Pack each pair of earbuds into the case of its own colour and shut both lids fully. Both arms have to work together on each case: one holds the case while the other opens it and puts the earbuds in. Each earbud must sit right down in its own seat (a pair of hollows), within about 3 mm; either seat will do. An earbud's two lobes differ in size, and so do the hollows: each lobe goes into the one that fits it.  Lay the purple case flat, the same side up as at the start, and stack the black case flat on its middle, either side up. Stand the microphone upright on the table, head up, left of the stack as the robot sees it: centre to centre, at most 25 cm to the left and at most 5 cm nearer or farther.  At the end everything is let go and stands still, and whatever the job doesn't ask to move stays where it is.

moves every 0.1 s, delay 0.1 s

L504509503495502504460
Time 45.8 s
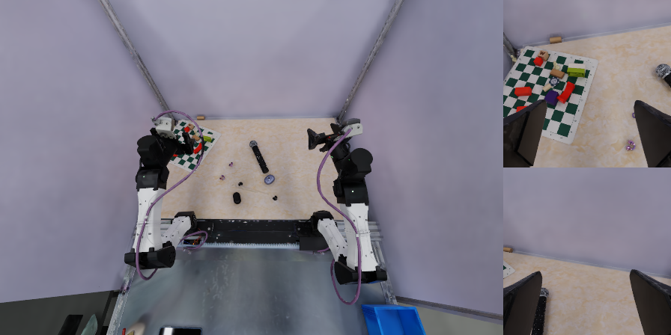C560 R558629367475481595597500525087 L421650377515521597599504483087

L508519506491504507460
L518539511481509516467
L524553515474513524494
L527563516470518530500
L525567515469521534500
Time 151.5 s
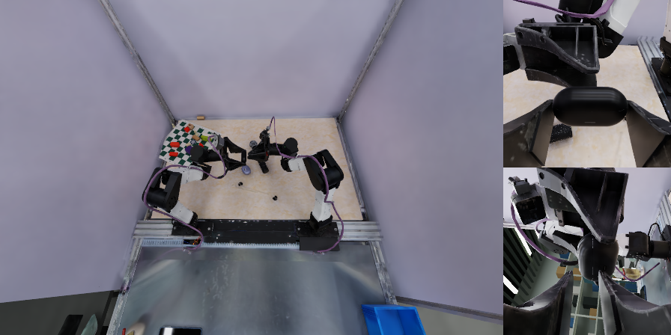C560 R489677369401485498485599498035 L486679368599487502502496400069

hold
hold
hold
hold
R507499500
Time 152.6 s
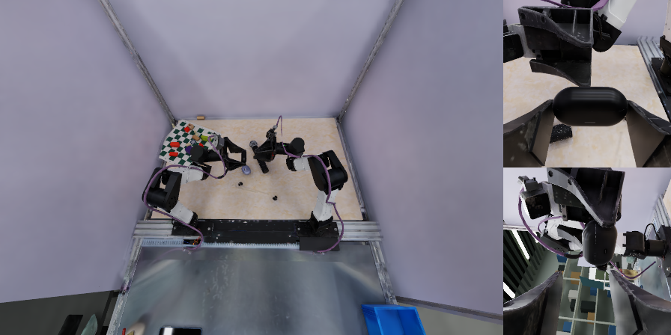C560 R497676370401487502487599499046 L486679368599487502502496400069

R507499498495510490500
R505507504492511488500
R505514508490513486500
R505519510489512485500
R505520510490512483500
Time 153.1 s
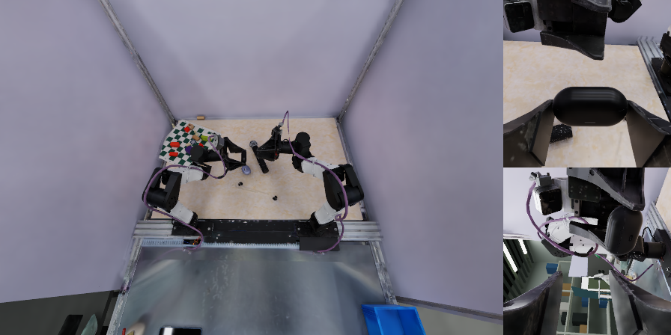C560 R500669367401495510495600502046 L486679368599487502502496400069

R505516510492510483500 L502499500500500501490
R505512509494509482500 L503499501499499502490
R506511507494507481500 L506499501498498505490
R506512505494506480500 L509500503496496507490
R506513503494504478500 L511502506495495510490
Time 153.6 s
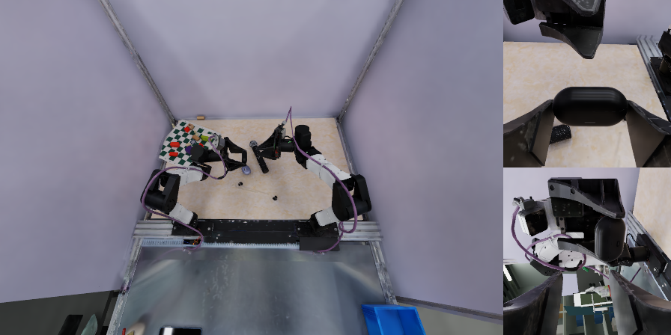C560 R501668370403515520515599497046 L487678366599490502501496400069

R506514500494503477500 L512502509496494512490
R506514497494500476500 L511506511495494514490
R507515496493499475500 L511510510495495516490
R505518495492496474500 L510513508495496518490
R505523496490494473500 L510514506495498520490
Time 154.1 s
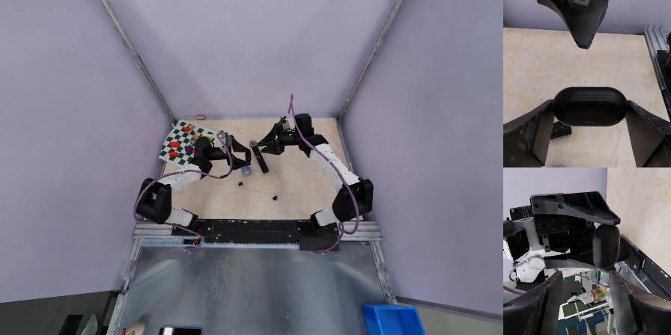C560 R503663371409535524535594498046 L492676367600501506506496400069

R505526495488492472500 L509513503496500521490
R507526493488490471500 L508512501497502522490
R507523491488488472500 L508514499497504523490
R508521489488486473500 L507518499497505525490
R506525488488488477500 L505522498495505522490
